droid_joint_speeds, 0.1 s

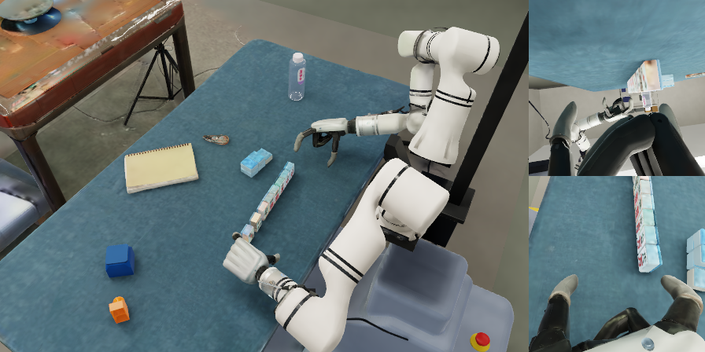R joints 32 -93 -14 -92 -66 82 3, 316 -165 65, 6 66 -75, 99 5 13, 95, tips 19 75 139, 14 159 136, -7 84 84, -21 82 75, -38 86 70. L joints -14 -90 1 -87 85 70 -4, 297 194 62, 10 -91 -41, 99 5 12, 95, tips 27 69 141, 33 153 142, 37 80 84, 47 79 68, 61 80 57. Camera -64 765 1093, 34 -57 -75, -86 -50 -1

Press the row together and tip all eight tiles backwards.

[-0.01, -0.01, -0.02, 0.03, 0.00, -0.01, 0.01, 0.03, 0.000, 0.000, 0.000, 0.000, 0.000, 0.000, 0.000, 0.000, 0.000, 0.000, 0.000, 0.000, 0.000, 0.000, 0.000, 0.00, 0.00, 0.00, 0.00, 0.00, 0.00, 0.00, 0.00, 0.000, 0.000, 0.000, 0.000, 0.000, 0.000, 0.000, 0.000, 0.000, 0.000, 0.000, 0.000, 0.000, 0.000, 0.000]
